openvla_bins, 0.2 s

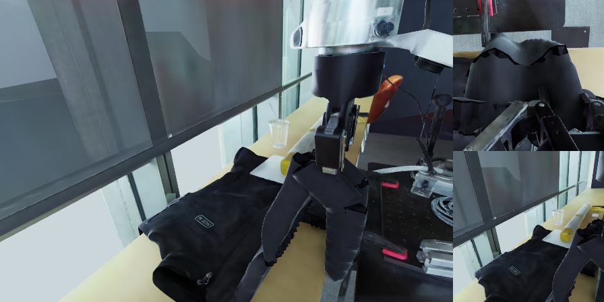R 156 33 323, 9 91 40, -56 38 -74, 34. Camera 444, -9 -91 -41

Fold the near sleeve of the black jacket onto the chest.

128 135 131 128 128 128 0
